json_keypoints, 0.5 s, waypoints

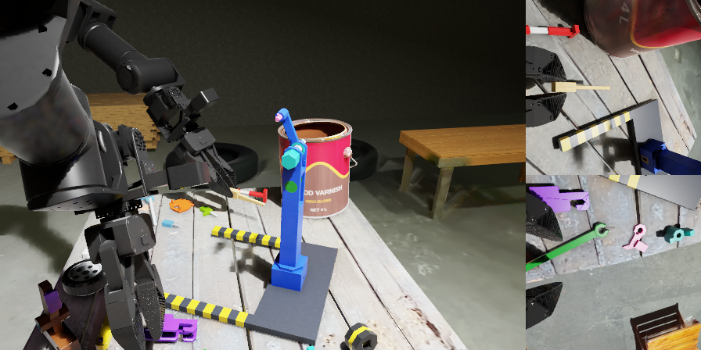R 344 -206 66, 17 -47 -87, -23 -88 42, 54. L 492 217 59, 55 -44 -71, -64 -77 -2, 13. Camera 424 -588 467, 16 90 -41, 99 -17 0
{"right": {"points": [323.6, -149.8, 169.9, 352.9, -173.5, 50.2, 335.7, -237.9, 81.3]}, "left": {"points": [426.3, 270.1, 144.0, 481.9, 204.9, 58.4, 502.9, 229.9, 59.1]}}

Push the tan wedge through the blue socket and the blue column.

{"right": {"points": [324.7, -163.7, 166.7, 348.9, -170.2, 43.7, 341.6, -239.5, 68.0]}, "left": {"points": [425.6, 270.0, 143.3, 485.5, 209.7, 58.1, 498.3, 225.1, 58.6]}}
